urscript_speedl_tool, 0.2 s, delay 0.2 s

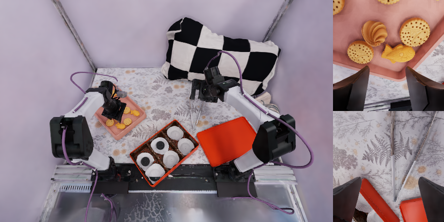R 162 692 486, -21 80 56, 97 25 0, 89. L -299 769 406, 6 98 19, 94 1 -34, 53. Camera 857, -2 86 51, 100 2 0

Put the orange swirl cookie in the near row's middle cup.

speedl(in_tool([0.000, 0.000, 0.000, 0.00, 0.00, 0.00]), a=5) # right
rq_move(0) # right
speedl(in_tool([0.002, 0.007, -0.002, -0.02, 0.00, 0.00]), a=5) # left
rq_move(103) # left
